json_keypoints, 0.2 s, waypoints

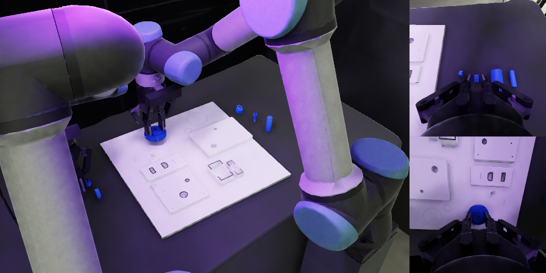R 546 -63 61, 0 0 -100, 8 100 0, 31. L 497 209 43, -47 6 -88, 13 99 0, 24. Camera -272 427 835, 59 -48 -65, -63 -77 0
{"right": {"points": [546.6, -63.1, 181.1, 544.5, -88.3, 61.1, 548.4, -37.8, 61.1]}, "left": {"points": [553.3, 202.2, 148.6, 499.5, 231.5, 43.0, 493.7, 187.4, 43.0]}}

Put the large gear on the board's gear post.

{"right": {"points": [545.4, -63.8, 177.1, 544.7, -74.0, 57.1, 546.3, -54.1, 57.1]}, "left": {"points": [553.8, 201.7, 148.8, 499.7, 231.6, 43.5, 493.8, 187.2, 43.5]}}
